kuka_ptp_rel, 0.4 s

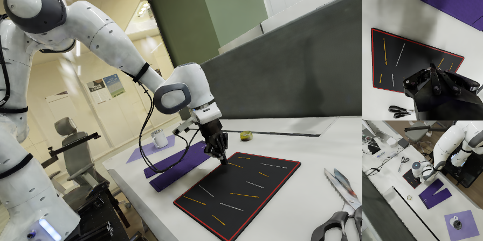R joints -10 34 -9 -123 15 156 43, 528 -200 45, 2 -1 -100, 96 27 2, 0. Camera 167 -677 353, 48 86 -20, 77 -52 -37

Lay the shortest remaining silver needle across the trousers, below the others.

PTP_REL {A1 -0.16, A2 -0.12, A3 0.06, A4 0.27, A5 -0.47, A6 -0.72, A7 0.21}
GRIP(0.1)
